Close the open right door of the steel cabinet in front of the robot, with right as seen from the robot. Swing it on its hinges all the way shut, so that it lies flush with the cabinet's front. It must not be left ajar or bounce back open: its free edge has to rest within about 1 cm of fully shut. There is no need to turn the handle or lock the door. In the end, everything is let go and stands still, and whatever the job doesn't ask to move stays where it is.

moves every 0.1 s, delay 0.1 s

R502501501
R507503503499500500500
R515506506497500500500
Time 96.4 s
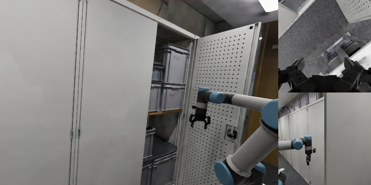C505 R621584495501600499599499489085

R525511510495501501500
R536516513493501501500
R547520515491501502500
R557524516490501504500
R566527514489502506500
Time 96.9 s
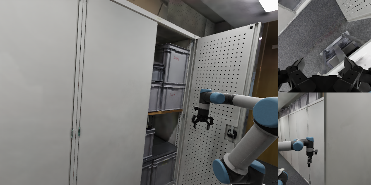C505 R629586498500600495599499488085

R574530511488502508500
R580532506488503511500
R584533501489503513500
R586533495490504516500
R586533488492504518500
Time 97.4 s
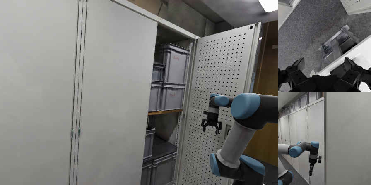C505 R652594502491598484599506486085

R584532481494505520500
R581531475497505522500
R577529470500506523500
R571528466504507524500
R565526463507507523500
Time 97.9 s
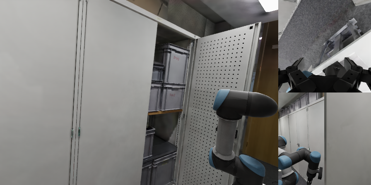C505 R677603497471594480595525480085

R558524462510508522500
R551521461512508521500
R544519462513508519500
R537516464514508517500
R531514467515508514500
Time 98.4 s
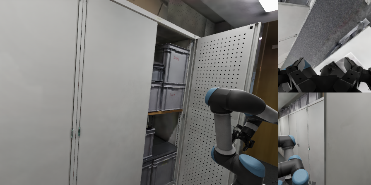C505 R695610486450586492585547477085

R525512471514508512500
R520510475513507510500
R515508480511506507500
R510506485508504505500
R505505490505503504500
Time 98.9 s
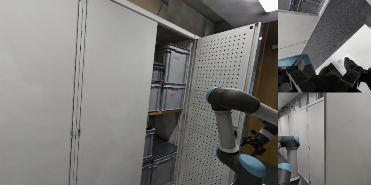C505 R703613477441580508578559478085

R502503494503502503500
R499503497
R498502499
R498502500
R498502500
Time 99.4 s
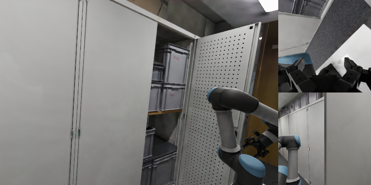C505 R704613475440579512576561479085

R498501500
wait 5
R503499501
R511496506501498501500
R524492513502497502500
R539489522502495505500
R554488533503494507500
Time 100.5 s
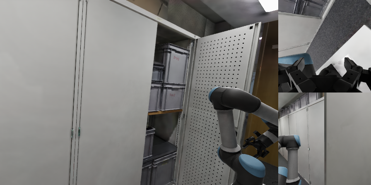C505 R706613477438577512575563480085

R567492545504492509500
R576500556504492510500
R581511567504491511500
R581523576503491512500
R577536582503491512500
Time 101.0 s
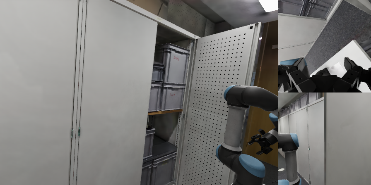C505 R725611490430571510570571488085

R570546585502491512500
R559554583502491512500
R547556576502492510500
R535552565501494509500
R524541549501495506500
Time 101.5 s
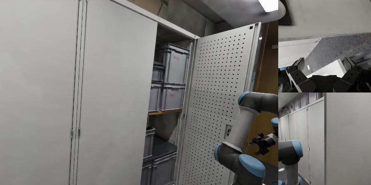C505 R746624513421561505561579496085

R514528532500497504500
R508517519
R504509511
R502504506
R501502504
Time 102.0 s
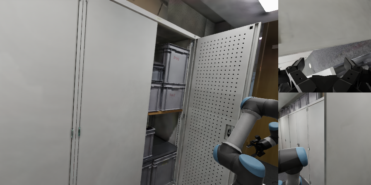C505 R750633522418557503557582498085

R501500502
hold
hold
hold
hold
